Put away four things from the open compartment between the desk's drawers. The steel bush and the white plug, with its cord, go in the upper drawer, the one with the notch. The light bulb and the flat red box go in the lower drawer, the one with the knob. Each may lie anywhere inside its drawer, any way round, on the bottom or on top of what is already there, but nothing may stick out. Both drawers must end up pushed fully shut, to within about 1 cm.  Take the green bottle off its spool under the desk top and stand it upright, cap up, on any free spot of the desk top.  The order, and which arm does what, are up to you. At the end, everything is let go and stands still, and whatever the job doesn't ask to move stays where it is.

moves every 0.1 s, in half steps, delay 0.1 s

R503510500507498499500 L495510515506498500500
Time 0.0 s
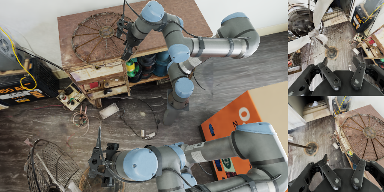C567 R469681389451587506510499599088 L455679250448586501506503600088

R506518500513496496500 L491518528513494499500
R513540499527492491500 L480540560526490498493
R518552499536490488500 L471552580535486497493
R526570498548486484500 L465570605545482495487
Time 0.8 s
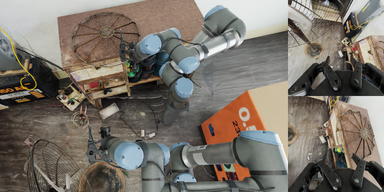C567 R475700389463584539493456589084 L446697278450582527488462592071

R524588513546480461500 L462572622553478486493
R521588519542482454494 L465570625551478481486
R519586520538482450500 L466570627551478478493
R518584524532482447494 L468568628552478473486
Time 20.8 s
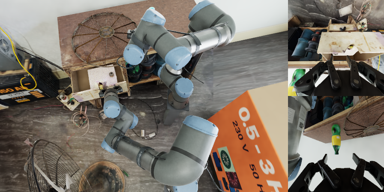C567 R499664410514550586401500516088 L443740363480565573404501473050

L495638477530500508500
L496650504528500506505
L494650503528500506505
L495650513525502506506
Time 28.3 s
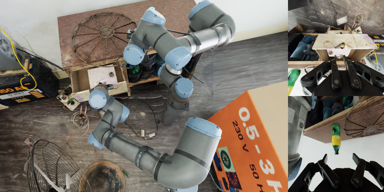C567 R499664410514550586401500516088 L433728364484579559404501473027

L472548598
L477554583
L482558567
L483558563
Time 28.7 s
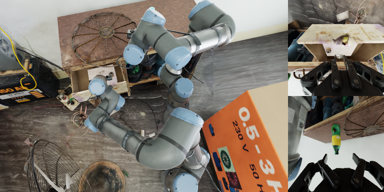C567 R499664410514550586401500516088 L428738382484579559404501473027

L483556558
L485554556
L488548542
L492540532
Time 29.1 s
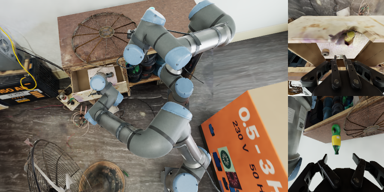C567 R499664410514550586401500516088 L425747391484579559404501473027

L494530520
L495524515
L497514508500500500516
L500508503500500500516
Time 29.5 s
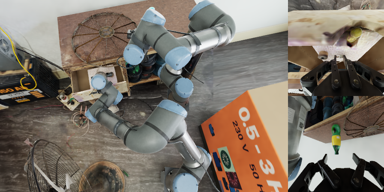C567 R499664410514550586401500516088 L424753396484579560404501473027

L501508499499500499516
L501506499500500500510
hold
hold
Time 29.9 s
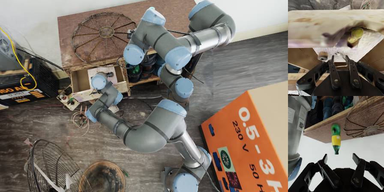C567 R499664410514550586401500516088 L424754396484579559404501473043

hold
hold
L503486492
L506470483
L511438462
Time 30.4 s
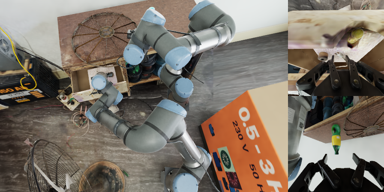C567 R499664410514550586401500516088 L424754396484579559404501473043

L514418448
L520410417
L526416400
L528444376511500503500
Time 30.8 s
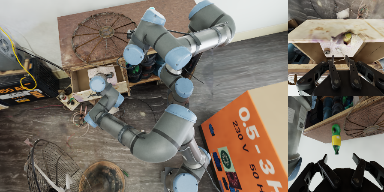C567 R499664410514550586401500516088 L427741384484579559404501473043

L527466369522500506500
L517518379538500511500
L508548398546500514500
L494584442549500514500
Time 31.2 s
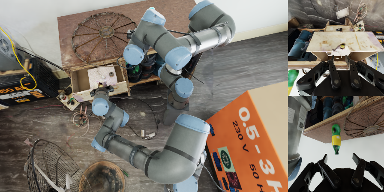C567 R499664410514550586401500516088 L431738362481568571404501473043

L488596473546500514500
L480600511542500512500
L480598525541500511500
L478562543525500506500
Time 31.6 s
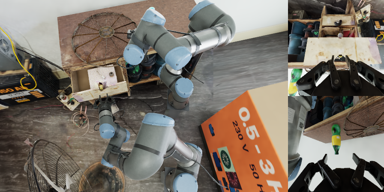C567 R499664410514550586401500516088 L429755358476543587404500473043

L482530551511500503500
L483500558
L483502558
L478498579
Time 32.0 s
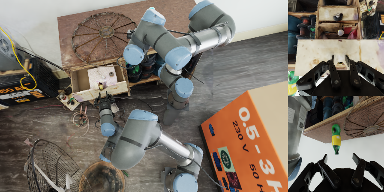C567 R499664410514550586401500516088 L426761367475535590404501473043

L474498600
L468498620
L466498624
L468500617
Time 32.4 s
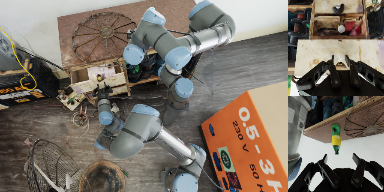C567 R499664410514550586401500516088 L421761385475535590404501473043

L471500608
L478500579
L486498558
L492498532
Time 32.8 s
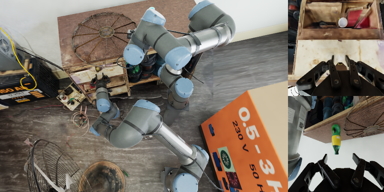C567 R499664410514550586401500516088 L416761403475535590404501473043

L494498525
L497498514
L498498507
hold
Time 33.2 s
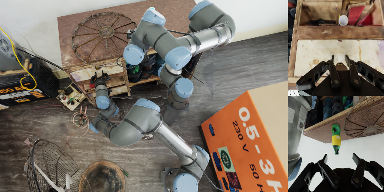C567 R499664410514550586401500516088 L415761407475535590404501473043

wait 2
L505504485
L509510469
L517526434500502503500
L520534414500502506500
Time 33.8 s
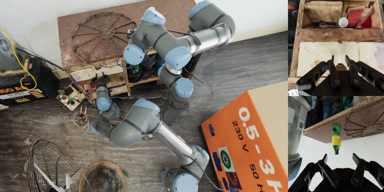C567 R499664410514550586401500516088 L416763403476535590404501474043

L522568407500506523500
L520594420498510538500
R487510493499500501500 L513626444496514556509
R475520485497498500500 L507636461494516564509
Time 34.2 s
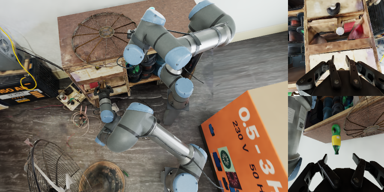C567 R499664410514550586401500516088 L420776388474532591404484478043

R444546468494494500500 L502642473494516569514
R426562457493490498500 L502640473494516569506
R406580446492488500500 L503640475496516568510
R401586443490488501500 L505640476496518568505
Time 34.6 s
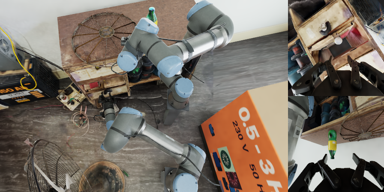C567 R489672404511553584401501512088 L420802383472523593417445489057

R395590437490488501500 L499636490494516566508
R395590437490488501500 L496634504494514566500
R402582441492488500500 L491618525493510559505
R409578449492490500500 L492608535495510555500
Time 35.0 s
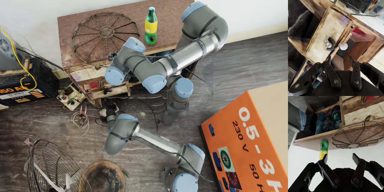C567 R470689393504558581400500505088 L420827382473515595447415498065

R433558462494492500500 L492576538493506539500
R451542472496494501500 L491556531497504528500
R478518488 L497524517498502513500
R489508494 L498510507500502506500
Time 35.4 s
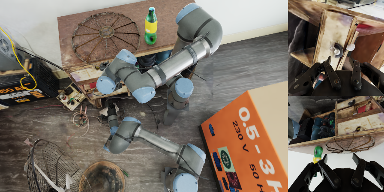C567 R458698386500561579400500500088 L419840388474511596469405502067

hold
hold
L497496500
L497496500
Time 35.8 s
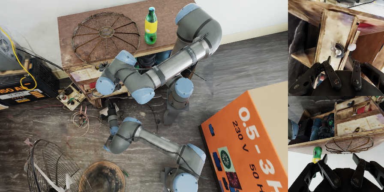C567 R457699386499562579400500499088 L419841389474511596470405503067

hold
hold
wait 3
L495502513
L492502527
